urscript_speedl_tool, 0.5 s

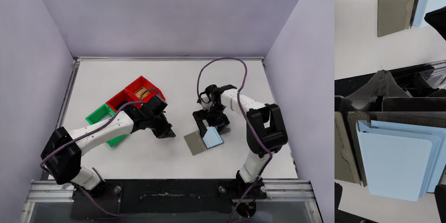R 203 899 420, -16 98 -8, 92 17 36, 85. L 23 815 372, 49 84 23, 74 -54 40, 0. Camera 948, 0 86 51, 100 0 0

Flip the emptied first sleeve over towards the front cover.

speedl(in_tool([0.000, 0.000, 0.000, 0.00, 0.00, 0.00]), a=5) # right
rq_move(0) # right
speedl(in_tool([-0.050, 0.023, 0.102, -0.12, -0.07, 0.12]), a=5) # left
rq_move(253) # left
